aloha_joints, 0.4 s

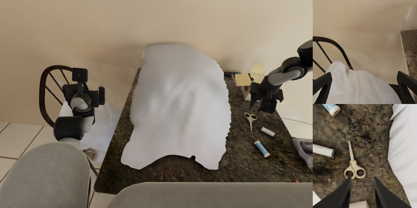R joints -71 49 -78 -59 -35 -57 -44, 487 -332 109, -2 2 -100, 44 90 1, 29. L joints 24 19 21 -143 10 40 -6, 537 327 172, 96 13 -23, 9 -98 -17, 89. Torso joints 680. Base. Camera 65 62 560, 70 0 -71, 0 -100 0
[0.418, 0.339, 0.361, -2.492, 0.171, 0.701, -0.103, 0.99, -1.242, 0.848, -1.357, -1.024, -0.606, -0.991, -0.775, 0.33, 0.680, 0.000, 0.000, 0.000]

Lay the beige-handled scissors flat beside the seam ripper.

[0.418, 0.339, 0.361, -2.492, 0.171, 0.701, -0.103, 0.99, -1.161, 0.852, -1.319, -1.013, -0.835, -1.009, -0.606, 0.33, 0.680, 0.000, 0.000, 0.000]
